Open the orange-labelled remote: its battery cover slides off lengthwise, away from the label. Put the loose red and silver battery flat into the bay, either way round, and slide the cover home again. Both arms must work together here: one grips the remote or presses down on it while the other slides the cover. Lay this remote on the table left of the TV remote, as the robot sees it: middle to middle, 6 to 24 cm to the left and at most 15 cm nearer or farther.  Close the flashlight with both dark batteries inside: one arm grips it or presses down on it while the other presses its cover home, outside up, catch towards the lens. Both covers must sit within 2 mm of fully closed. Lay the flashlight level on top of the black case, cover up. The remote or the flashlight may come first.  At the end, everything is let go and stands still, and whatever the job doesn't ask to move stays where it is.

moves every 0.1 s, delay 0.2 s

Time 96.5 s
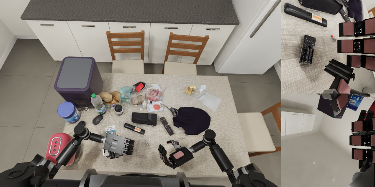C562 R545793302419540542443432455059e642765246 L474804292536545418410492457024e364769259

R496501500 L507496510489496499500
R495501499 L508496511489496500500
R496501499 L506498507494498500500
R493502500 L505498506494498499500
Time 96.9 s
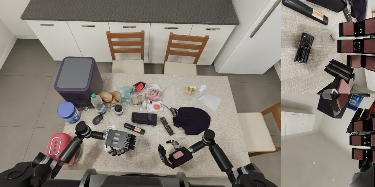C562 R544793302419540542443432455059e641765246 L478802296540531414412485454024e368769262

R488503500 L506498509491497499500
R486503500 L507498510490497499500
R490502500 L506498507492498499500
R490502500500501500500 L505498506494498500500
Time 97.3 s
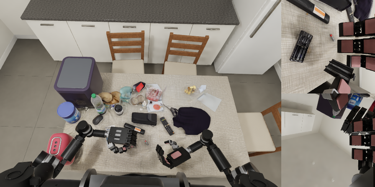C562 R540794302419540542443432455059e639766247 L480802299544520412414480453024e371769264

R488503500 L505498506494498500500
R487503499 L505498506494498499500
R486503499 L505498507493497499500
R487503500 L505499507493498500500
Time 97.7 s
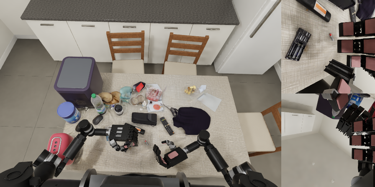C562 R535795303419540543442432455059e636767247 L483801302547511412416475452024e374768265

R487503500 L505499506493498500500
R487503500 L505498506494497499500
R487503500 L505498506494498499500
R486503500501501500500 L505498506493498499500
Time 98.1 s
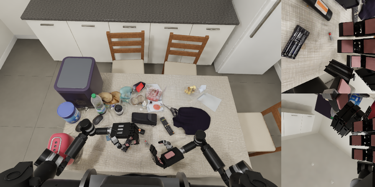C562 R529797303419540543442432455059e632768248 L485800305550501413417470452024e377768267

R486503499 L505498507493498499500
R487503499 L505499507493498500500
R487503501 L505498507493497500500
R487503501 L505498506493497499500
